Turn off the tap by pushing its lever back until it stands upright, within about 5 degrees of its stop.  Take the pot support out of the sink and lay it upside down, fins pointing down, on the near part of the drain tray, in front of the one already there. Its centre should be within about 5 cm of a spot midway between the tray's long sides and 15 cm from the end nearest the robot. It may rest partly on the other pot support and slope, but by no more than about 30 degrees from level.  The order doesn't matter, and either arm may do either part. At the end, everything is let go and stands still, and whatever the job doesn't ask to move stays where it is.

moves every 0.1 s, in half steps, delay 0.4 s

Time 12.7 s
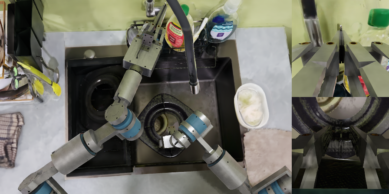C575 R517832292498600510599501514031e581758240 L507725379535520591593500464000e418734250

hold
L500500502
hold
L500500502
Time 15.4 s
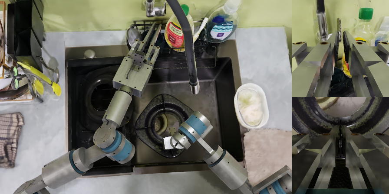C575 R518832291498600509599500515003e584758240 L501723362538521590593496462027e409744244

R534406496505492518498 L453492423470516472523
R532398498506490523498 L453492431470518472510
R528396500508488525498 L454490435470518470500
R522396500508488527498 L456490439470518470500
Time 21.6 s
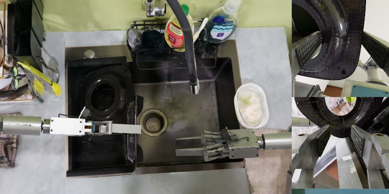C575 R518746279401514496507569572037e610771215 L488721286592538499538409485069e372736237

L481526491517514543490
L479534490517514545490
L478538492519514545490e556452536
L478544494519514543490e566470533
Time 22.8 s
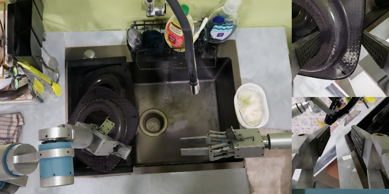C575 R519746279401514496507569572037e611771215 L473746281517598510582491443069e396703260

L496586494503504510490
L498564498502502506490
L498546500502500504490e519558479
L498528502e526560476
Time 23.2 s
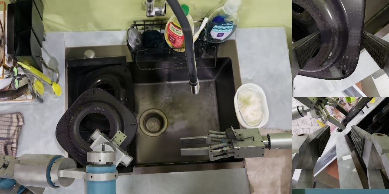C575 R519746279401514496507569572037e611771215 L470766280496598518576515437069e406713259

L500518496
L500506500
Le510510495
Le510510495
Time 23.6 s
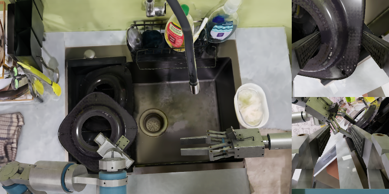C575 R519746279401514496507569572037e611771215 L469776280492598519575518437069e409724256

hold
L498502500
L498504502
L500506502e521528485
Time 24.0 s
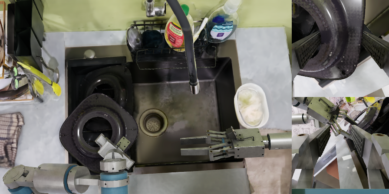C575 R519746279401514496507569572037e611771215 L469777280492598519576518437069e410728254

L500504500e527536482
L502506496
L500504500
L500506500
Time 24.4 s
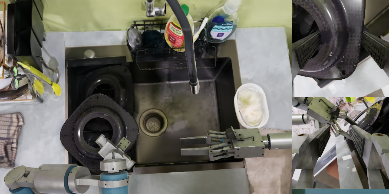C575 R519746279401514496507569572037e611771215 L468777281492598520575519437069e411729253

L500504500e517520487
L498504500e521524485
L500506498
L500506498
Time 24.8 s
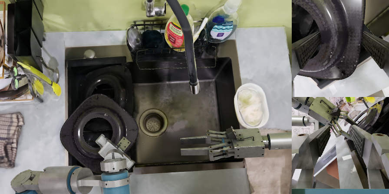C575 R519746279401514496507569572037e611771215 L469778280492598519576518437069e414734251

L500504498
L500504500
L498504500e511512491
L498506500e513514489
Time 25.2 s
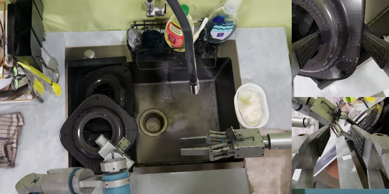C575 R519746279401514496507569572037e611771215 L468779280492598520575519437069e416737249

L500500500
L500500500
hold
hold
L500500500500500500525
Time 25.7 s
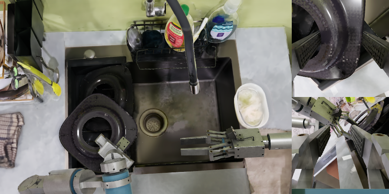C575 R519746279401514496507569572037e611771215 L468779280492598520575519437069e417738248

L500500500500500500525
L500500500500500500522
L500502500500500500506
hold
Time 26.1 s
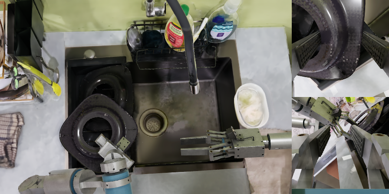C575 R519746279401514496507569572037e611771215 L468779280492598520575519437070e417738248

hold
hold
L500490498
L500480498
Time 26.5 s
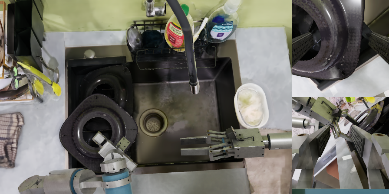C575 R519746279401514496507569572037e611771215 L468780280492598520575519437091e417738248

L502452496
L505426492
L505414492
L505410492e518430531
L504432494e500434532
L502456498
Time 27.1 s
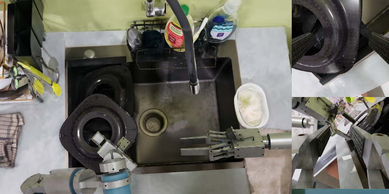C575 R519746279401514496507569572037e611771215 L469770279492598519576519437091e420733251

L500480500
L500496500e494490506
Le494492504
hold
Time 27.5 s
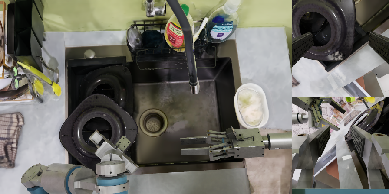C575 R519746279401514496507569572037e611771215 L470755278493598520575519437091e423723255

hold
hold
hold
hold
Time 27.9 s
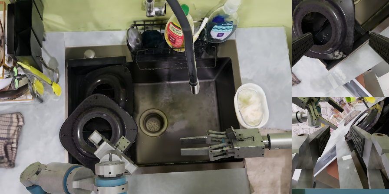C575 R519746279401514496507569572037e611771215 L470755278493598520575518437091e423721256

hold
hold
hold
hold
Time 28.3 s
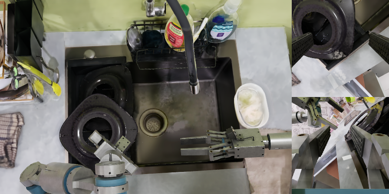C575 R519746279401514496507569572037e611771215 L470755278493598520575518437091e423721256

hold
hold
hold
hold
